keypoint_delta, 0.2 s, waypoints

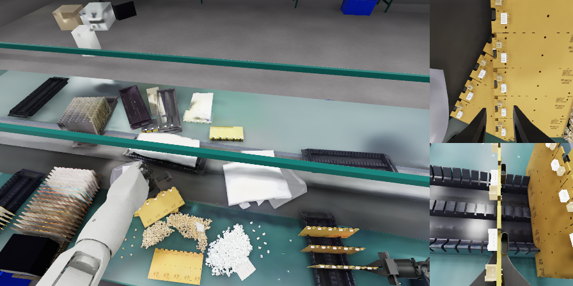R 536 886 161, -79 61 11, 4 -12 99, 2. L -290 892 462, -2 99 10, 55 9 -83, 26. Base. Camera 965, 0 76 66, 100 0 0

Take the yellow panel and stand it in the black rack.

R500501495500499506500500497 L500500500502500497497499504 B500500500
